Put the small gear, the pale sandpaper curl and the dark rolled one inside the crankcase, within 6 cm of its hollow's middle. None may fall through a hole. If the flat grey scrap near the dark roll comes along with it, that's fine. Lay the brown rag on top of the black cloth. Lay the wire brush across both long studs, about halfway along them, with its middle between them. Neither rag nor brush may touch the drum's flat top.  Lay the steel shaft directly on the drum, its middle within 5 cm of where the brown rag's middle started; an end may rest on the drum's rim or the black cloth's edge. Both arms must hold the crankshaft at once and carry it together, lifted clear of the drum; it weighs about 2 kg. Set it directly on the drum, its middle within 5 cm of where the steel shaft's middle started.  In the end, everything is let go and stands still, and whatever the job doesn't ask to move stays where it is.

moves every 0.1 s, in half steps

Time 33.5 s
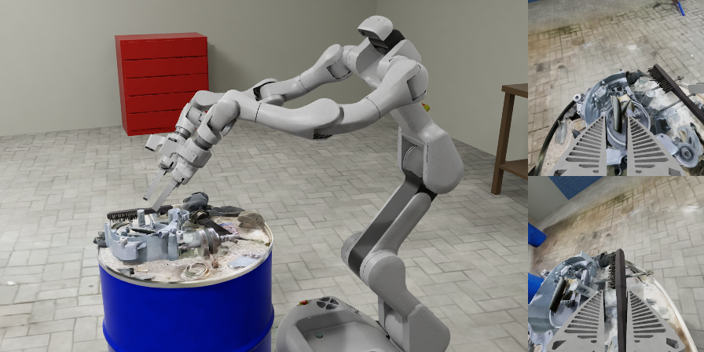C520 R403689720457572445470546584037e515623790 L421677669441581499509508599033e547594646

R527450520
R521466514e506506513
R513486507e504504501
R511502500
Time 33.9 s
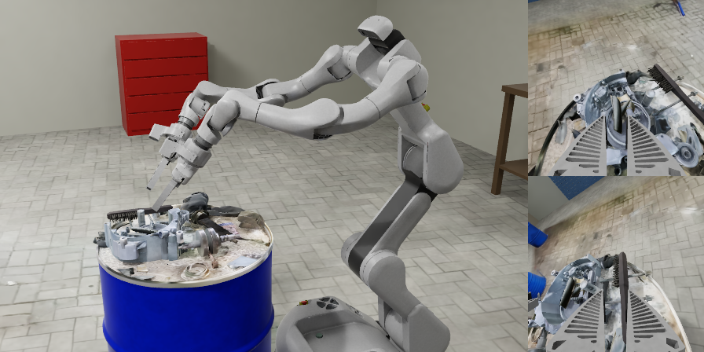C520 R405682722457572445470546584037e515623794 L421677669441581499509508599033e547594646

R506506500
R504504499
R504502499
R504502499
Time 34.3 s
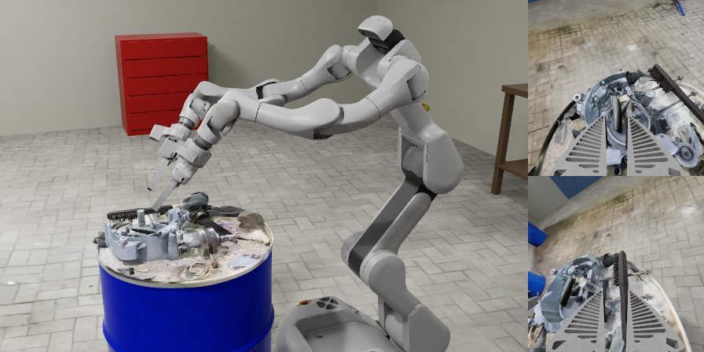C520 R406682722457572445470546584037e516624794 L421677669441581499509508599033e547594646

hold
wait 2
R513500498504494499500
R527502497506486500500
R544502494511476504500
